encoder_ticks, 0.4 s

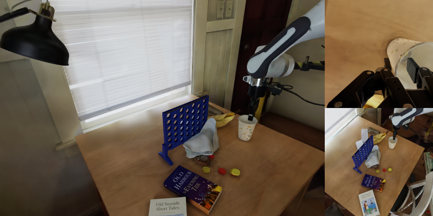R joints -47 21 2 -123 9 138 -40, 404 -367 106, 1 15 -99, 18 97 15, 32. Camera 444 526 605, 41 -78 -47, -90 -43 -6
1515,2282,2075,653,2147,3619,1592,32

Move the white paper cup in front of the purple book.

1519,2291,2076,656,2147,3638,1594,0
